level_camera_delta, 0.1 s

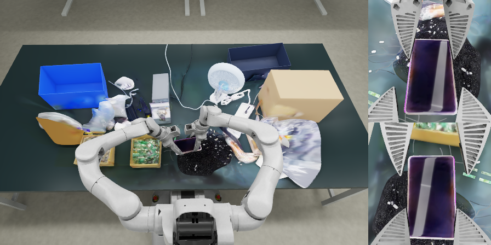R 68 1278 634, -19 98 -5, -18 1 98, 89. L -21 1277 622, 49 87 10, 19 0 -98, 116. Camera 1401, 0 85 53, 100 -1 0

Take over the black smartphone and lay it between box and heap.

R498498501500500500487 L503501499500500500502
